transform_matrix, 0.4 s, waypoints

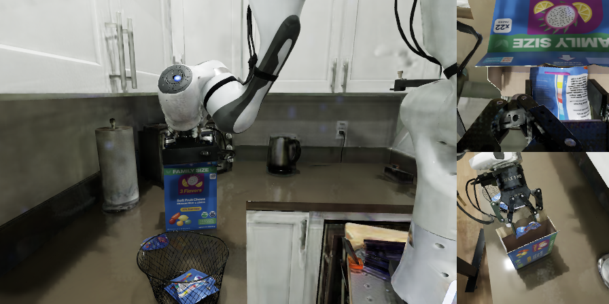R 604 -172 252, 31 -69 -66, 89 45 -5, 61. Camera 204 519 447, 36 -90 -23, -93 -37 0
matrix: -0.332 0.891 0.309 0.604 0.567 0.450 -0.690 -0.172 -0.754 -0.053 -0.655 0.252; gripper: 0.061

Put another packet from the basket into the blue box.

matrix: -0.332 0.887 0.322 0.606 0.580 0.461 -0.671 -0.173 -0.744 -0.036 -0.667 0.243; gripper: 0.077
